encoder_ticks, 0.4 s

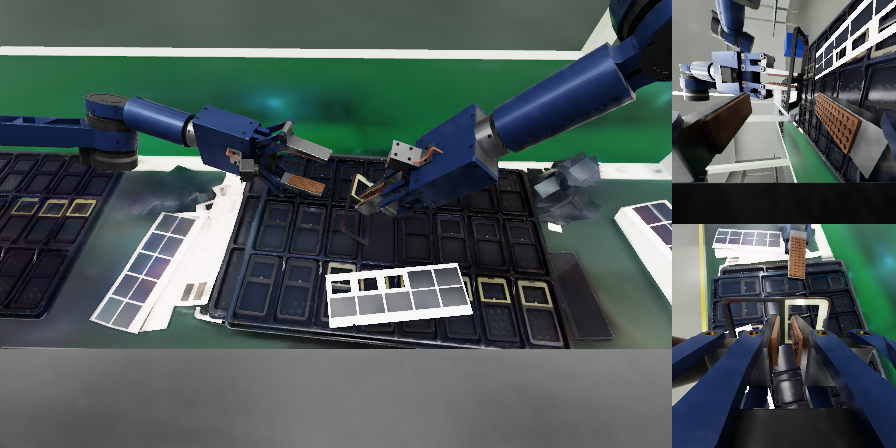R joints -158 -33 122 -73 45 6, 300 -42 166, 18 58 -79, 97 -23 5, 11. L joints 19 35 -100 -9 -50 27, 334 25 187, -27 -95 -15, -1 16 -99, 63. Torso joints 46. Base. Head 0 57. Camera 22 2 533, 55 1 -84, 0 -100 -1
250,1676,3432,1212,2560,2114,11,2264,2449,916,1943,1482,2353,63,46,0,0,2048,2048,2700

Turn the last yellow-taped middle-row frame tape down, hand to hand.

234,1804,3563,1112,2385,2218,5,2334,2519,966,1801,1367,2529,65,46,0,0,2048,2048,2698
